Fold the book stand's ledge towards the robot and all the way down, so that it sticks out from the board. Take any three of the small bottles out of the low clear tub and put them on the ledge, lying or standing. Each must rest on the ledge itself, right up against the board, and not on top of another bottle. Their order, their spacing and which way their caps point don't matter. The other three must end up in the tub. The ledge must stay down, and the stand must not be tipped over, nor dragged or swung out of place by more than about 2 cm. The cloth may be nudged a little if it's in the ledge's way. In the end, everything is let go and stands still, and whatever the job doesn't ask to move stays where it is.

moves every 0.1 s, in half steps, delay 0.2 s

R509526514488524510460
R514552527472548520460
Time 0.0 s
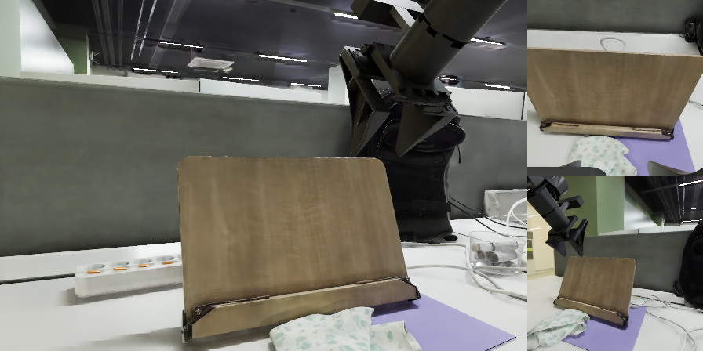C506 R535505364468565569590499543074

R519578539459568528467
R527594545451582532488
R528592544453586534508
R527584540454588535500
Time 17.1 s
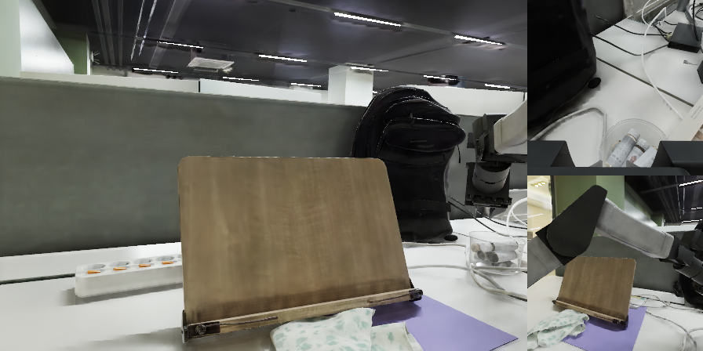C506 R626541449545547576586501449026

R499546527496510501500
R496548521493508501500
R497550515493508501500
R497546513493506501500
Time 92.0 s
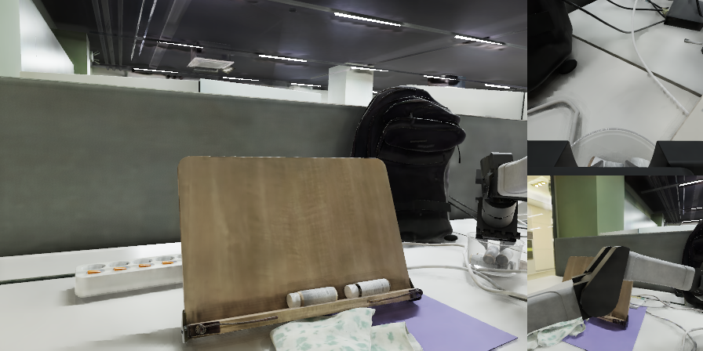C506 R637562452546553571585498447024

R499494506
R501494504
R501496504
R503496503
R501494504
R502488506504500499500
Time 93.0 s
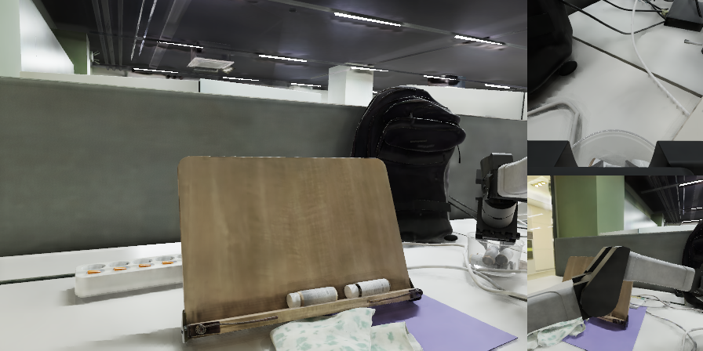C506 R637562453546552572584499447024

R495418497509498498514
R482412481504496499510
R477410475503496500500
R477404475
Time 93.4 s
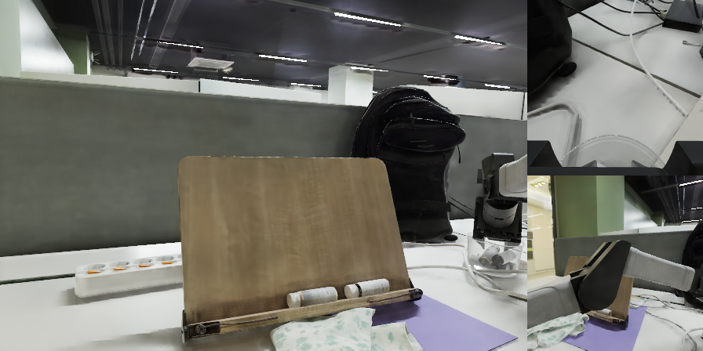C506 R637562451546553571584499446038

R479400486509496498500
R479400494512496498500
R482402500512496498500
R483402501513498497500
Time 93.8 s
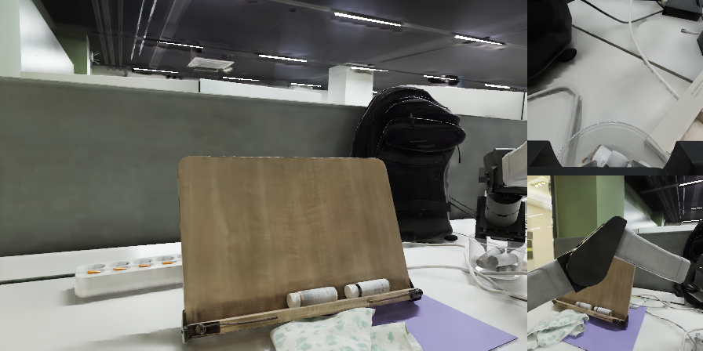C506 R633561444544558568585498448038

R486402501513498497500
R486402501513498497500
R488402502513498497500
R490402503513498497500
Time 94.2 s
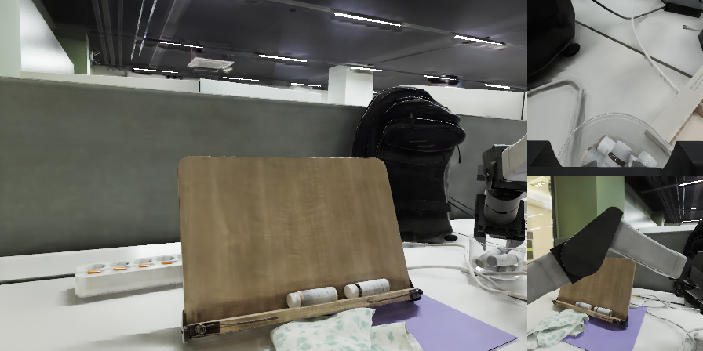C506 R631560442543560568585498448038

R491404508514498499500
R493406511516498497500
R493408513516498497500
R496408514516498495500
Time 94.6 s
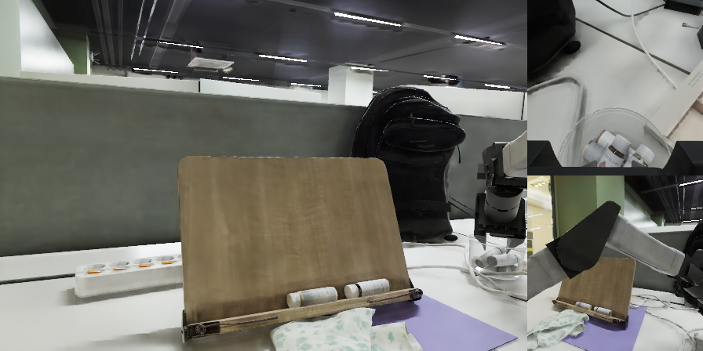C506 R631559440542561567585498448038

R497408515516498495500
R497408515516498495500
R497412515515498496500
R499428514513498497500
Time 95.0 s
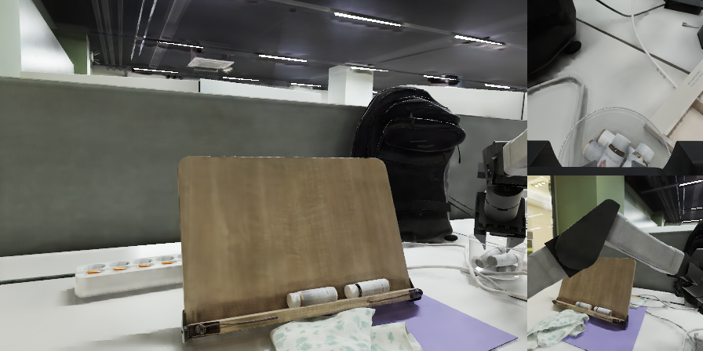C506 R630555441542559568586498448038

R500456510509500498500
R502484506
R501504502
R503508500
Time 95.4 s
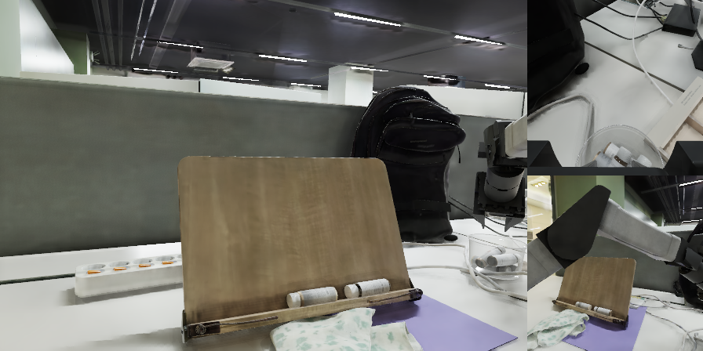C506 R630547442543555572586500449038

R503508500
R503508500
R503510500
R502512499
R502512499
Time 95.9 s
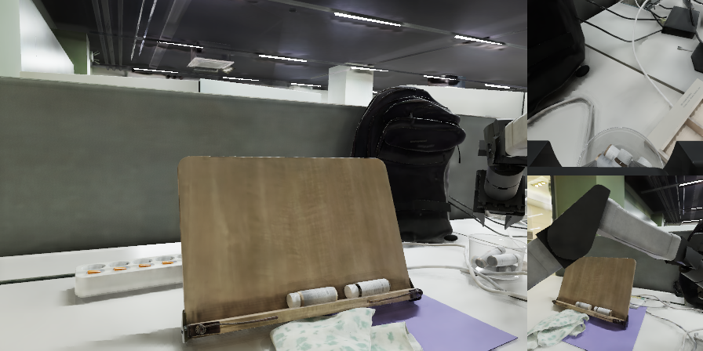C506 R630546443543555572586500449038

R502512499
R502512499
R502512499
R507514502501514502495
R515514506505530503495
R521518506509542505500
R522520505509550505500
R524528501508554506500
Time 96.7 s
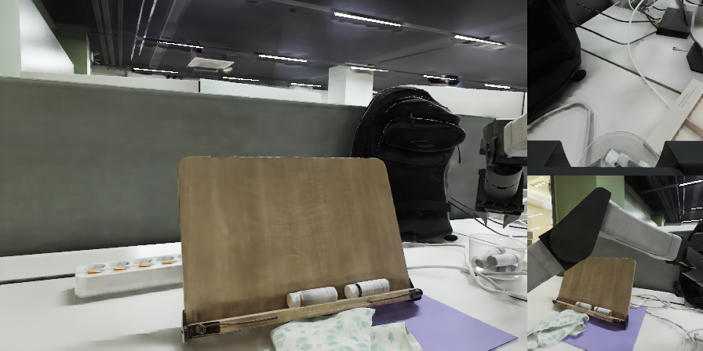C506 R632546445550552569579504439032

R527532498508556506500
R521540491502546506500
R516546482497534505500
R512546480493522504500
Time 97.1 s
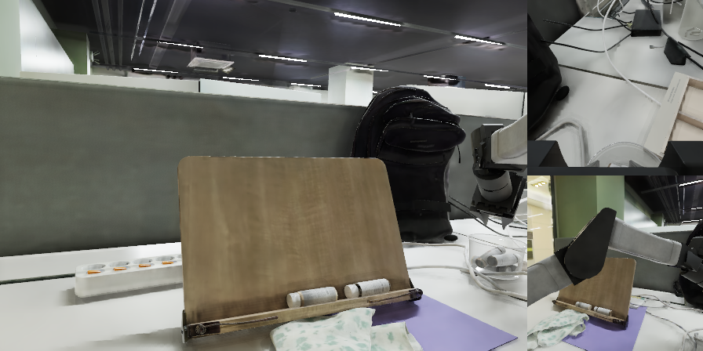C506 R634547447562550561565510425032

R507538484494516502500
R504532489494510499500
R502528490494506499500
R502528493494504499500
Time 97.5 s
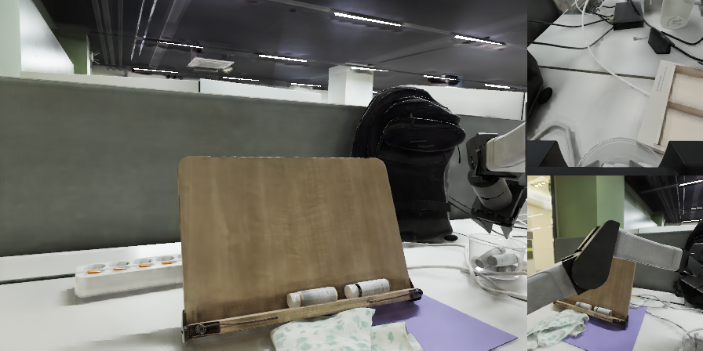C506 R635552445566552554558510419032

R501530494494504499500
R501530494494504499500
R501524494494502499500
R501516494
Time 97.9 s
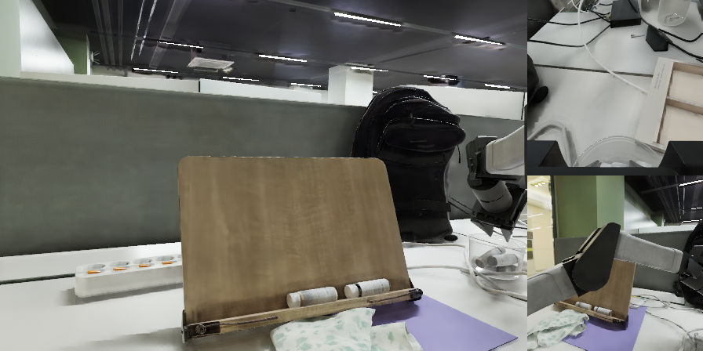C506 R635554445566553553558510419032

R499510496
R500510497
R500510497
R500510497
R500510497
R500508497
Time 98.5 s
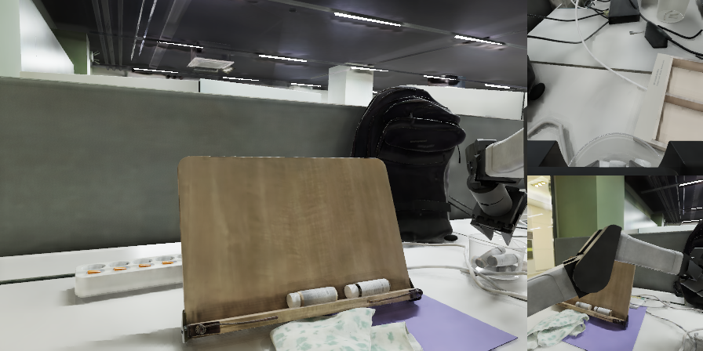C506 R635555444567553552557509418032

R499506498
R499506498
R499504498
R499504498
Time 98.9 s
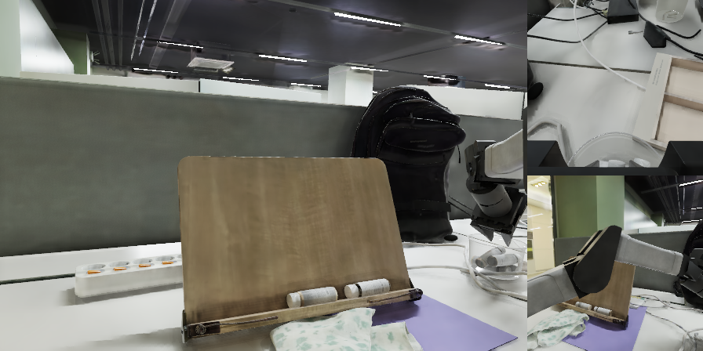C506 R635556444567553552557508418032

R500504500
R502504499
R500504500
hold
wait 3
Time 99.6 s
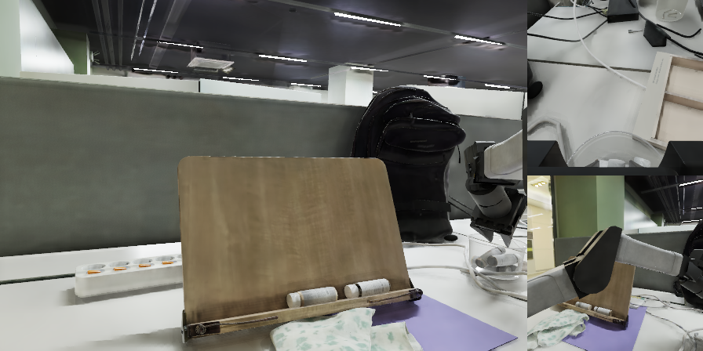C506 R635556444567554552557508418032

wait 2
R500504500
R502512499498500501500
R502516499
R500518500
R500516500497500500500
R500512500
R501508502
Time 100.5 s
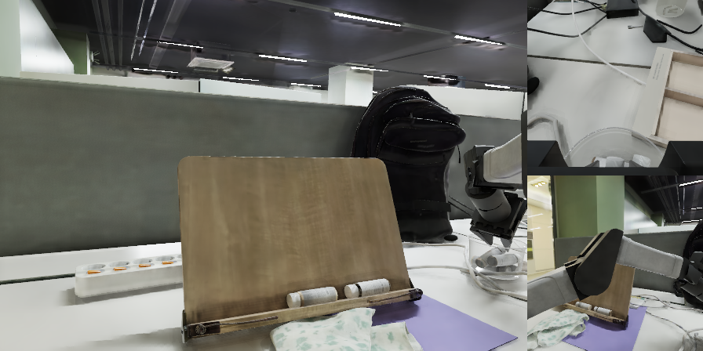C506 R635560444567555551557506418032

hold
hold
hold
hold
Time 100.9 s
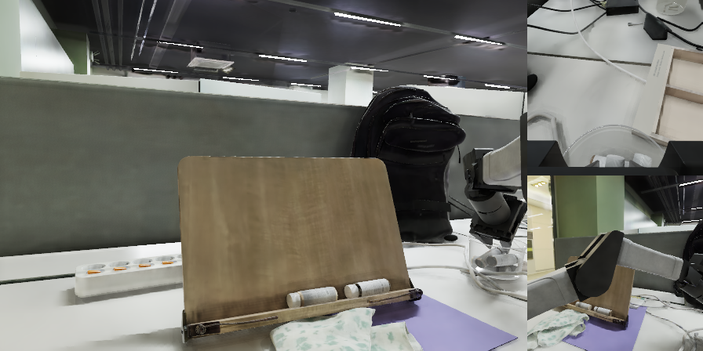C506 R635560444567555551557506418032

R501502502500500500493
R503502500500500500493
R500500500500500500487
R501494502500500500487
R501492502500500500487
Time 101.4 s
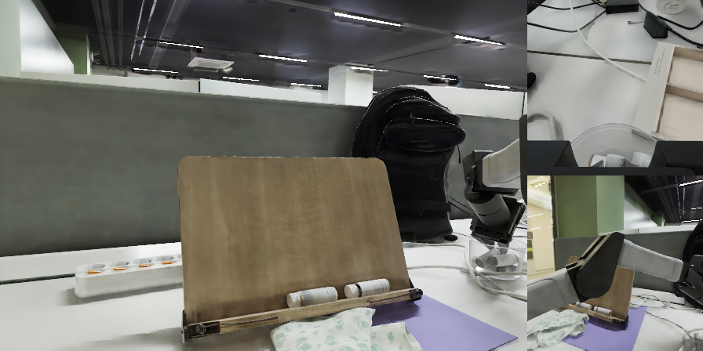C506 R635561444567555550557506418023

R501492502500500500488
R502494499500500500488
R500494500500500500493
R502494499500500500493
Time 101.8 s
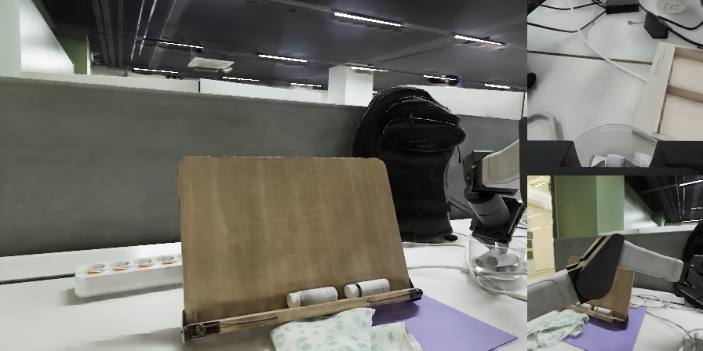C506 R635561444567555550557506418020

R500494500500500500493
R500494500
R500494500
R501494502
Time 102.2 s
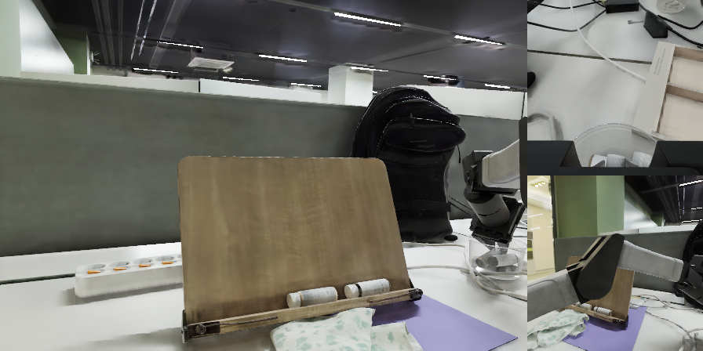C506 R635561444567555550557506418020

R501494502
R501494502
R500494503
hold
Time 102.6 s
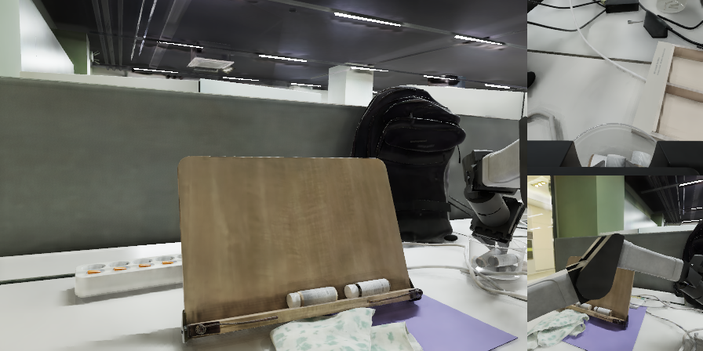C506 R635561444567555550557506418020

hold
hold
hold
hold
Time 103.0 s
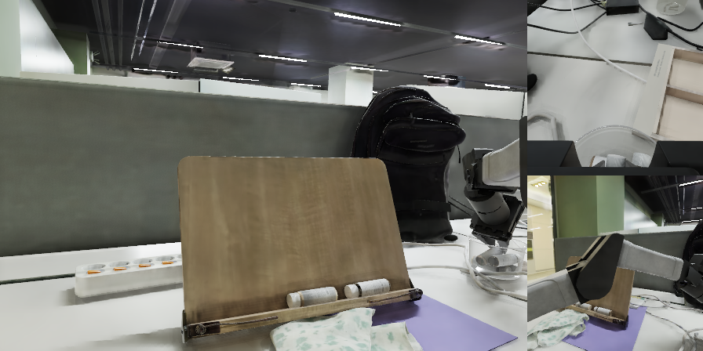C506 R635560444567555550557506418020

R501498502503500500490
R501492504
R502484506504500499490
R502476506507500499490
R505472506509500498490
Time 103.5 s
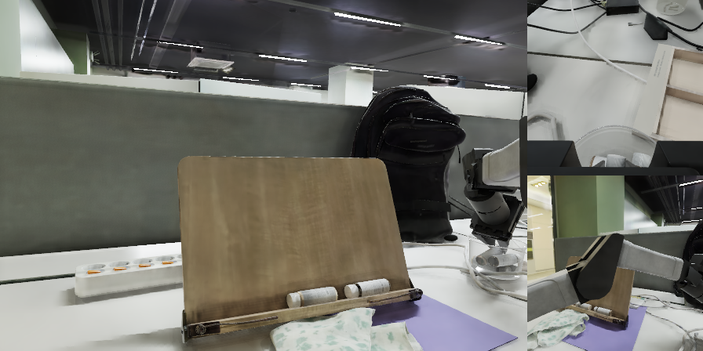C506 R635560444567555550557506418020

R507466505509500498490
R508452506510500497490
R508434509513500497490
R508412509517500496490
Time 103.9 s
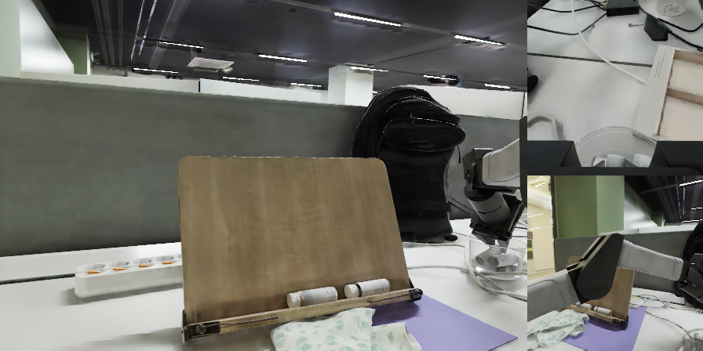C506 R635560444567555551557506418020

R509390511522500495490
R510360512526500494490
R510340515529500492490
R510368512526500494490
R508400509519500495490
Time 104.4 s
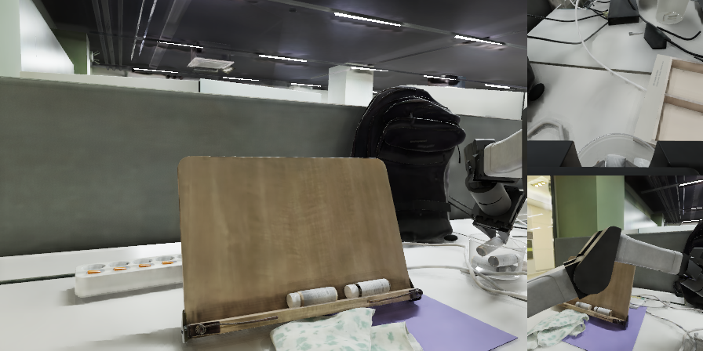C506 R635551445567551553557509418020

R508430506515500496490
R507448505512500498490
R507452502510500497490
R507452502512500498490
